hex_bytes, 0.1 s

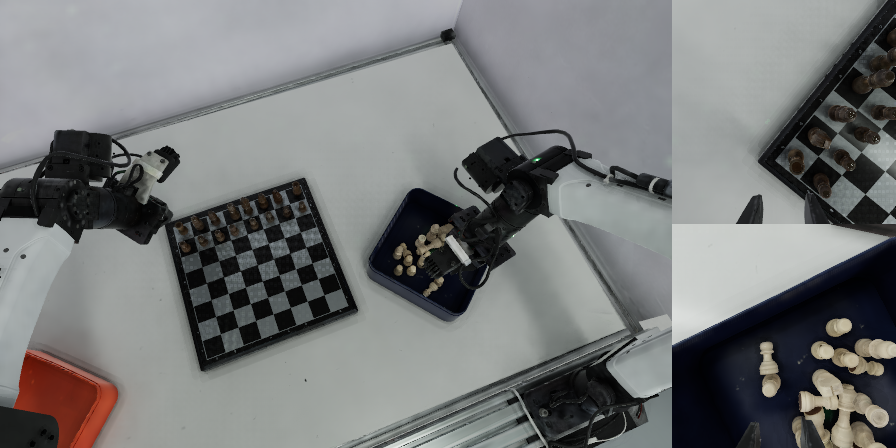R 197 702 222, -38 89 -25, -55 0 84, 24. L -300 664 298, 17 92 36, 86 4 -51, 24. Camera 771, 0 92 39, 100 0 0

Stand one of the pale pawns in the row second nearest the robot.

8008008007FF7FD80DC0A800800800800800800C03
